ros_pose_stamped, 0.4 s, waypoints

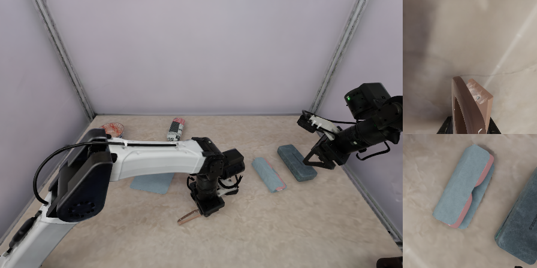R 296 -316 172, 35 37 -86, 71 -70 -1, 59. L 218 -8 13, -1 2 -100, -90 -44 0, 28. Camera -87 3 579, 76 0 -64, 0 -100 0
right_pose: {position: {x: 0.2964, y: -0.3162, z: 0.1725}, orientation: {x: -0.891, y: -0.371, z: -0.241, w: 0.104}}
right_gripper: {position: 0.0595}
left_pose: {position: {x: 0.2180, y: -0.0080, z: 0.0133}, orientation: {x: -0.847, y: 0.531, z: 0.007, w: 0.006}}
left_gripper: {position: 0.0276}

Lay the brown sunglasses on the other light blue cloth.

right_pose: {position: {x: 0.2964, y: -0.3163, z: 0.1724}, orientation: {x: -0.891, y: -0.371, z: -0.241, w: 0.104}}
left_pose: {position: {x: 0.2182, y: -0.0099, z: 0.0144}, orientation: {x: -0.847, y: 0.531, z: 0.009, w: 0.003}}
left_gripper: {position: 0.0232}
